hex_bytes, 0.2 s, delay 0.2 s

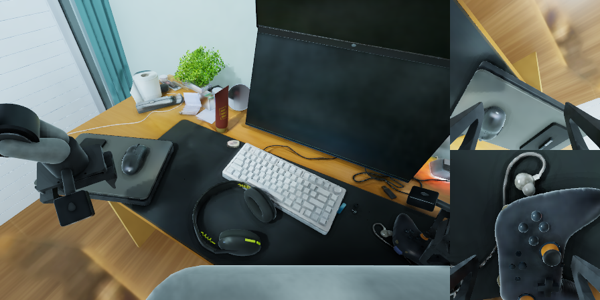R 448 482 199, -13 99 8, 71 4 70, 88. L -269 377 267, -4 99 12, -89 1 -45, 76. Base. Camera 533, 0 70 72, 100 0 0

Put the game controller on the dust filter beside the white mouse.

7FD8008377FF8027FE05E800800800800800800290800800800
